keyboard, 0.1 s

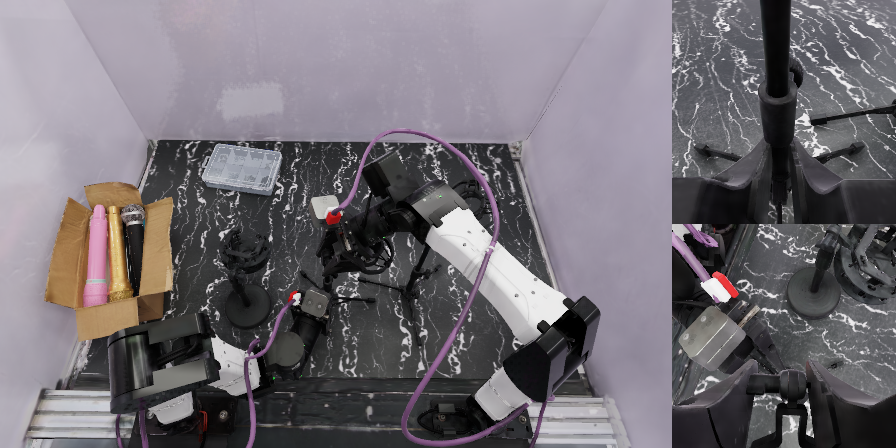R -17 631 311, -85 46 -25, -28 -1 96, 37. L -11 790 317, 39 2 92, 92 0 -39, 14. Camera 899, 1 85 53, 100 -1 0

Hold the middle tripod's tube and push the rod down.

R> f7 s1 x37 L> d1 x13
